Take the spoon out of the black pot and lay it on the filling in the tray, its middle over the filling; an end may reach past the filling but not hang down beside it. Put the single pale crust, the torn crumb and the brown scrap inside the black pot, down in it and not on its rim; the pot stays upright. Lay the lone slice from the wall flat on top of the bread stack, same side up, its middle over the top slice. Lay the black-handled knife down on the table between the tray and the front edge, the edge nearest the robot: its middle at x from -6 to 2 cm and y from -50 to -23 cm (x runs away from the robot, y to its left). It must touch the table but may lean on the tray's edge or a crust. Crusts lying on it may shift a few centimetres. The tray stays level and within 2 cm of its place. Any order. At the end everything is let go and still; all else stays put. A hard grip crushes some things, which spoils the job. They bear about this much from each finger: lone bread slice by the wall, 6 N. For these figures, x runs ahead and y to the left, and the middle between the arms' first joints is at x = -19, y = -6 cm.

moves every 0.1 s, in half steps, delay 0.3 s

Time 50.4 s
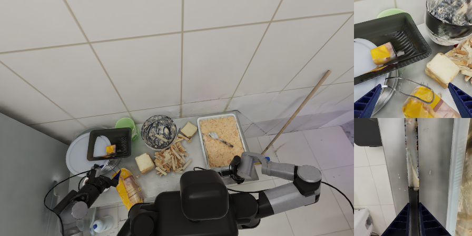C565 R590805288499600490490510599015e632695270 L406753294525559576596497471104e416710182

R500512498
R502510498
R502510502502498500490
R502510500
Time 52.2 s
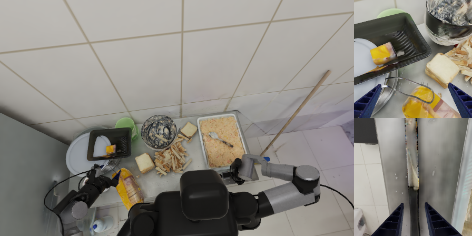C565 R591810289498600492486507599034e633695269 L406753294525559576596497471104e416710182

R501450504495500503500
R512426532494498503500
R519416549492498503500
R525416568494502503500
R527418566494502503500
R518450545
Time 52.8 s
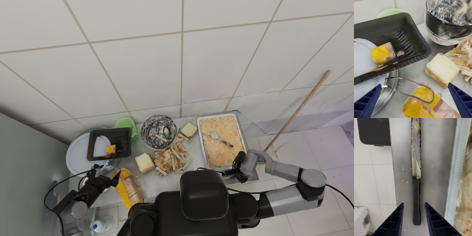C565 R593796292495599484485515598034e633691266 L406753294525559576596497471104e416710182

R505484519
hold
hold
hold
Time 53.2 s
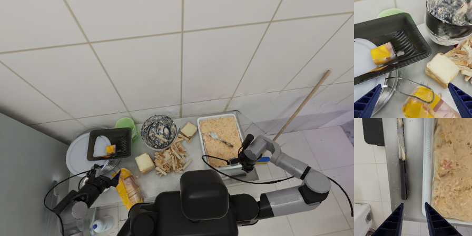C565 R596786300494598482485517597034e633689265 L406753294525559576596497471104e416710182

L508492499500500500477
L516484498500500500477
L523480497500500500465
L523480497500500500476
L521480497500500500465
